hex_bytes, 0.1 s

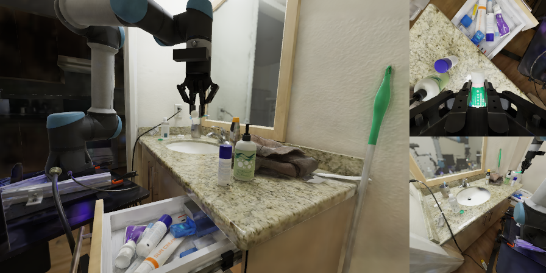R -24 1 523, 1 100 -1, -96 1 27, 17. Camera 217, 1 15 99, 100 -4 0

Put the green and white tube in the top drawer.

9FB7BC9E17F68019B1FEA
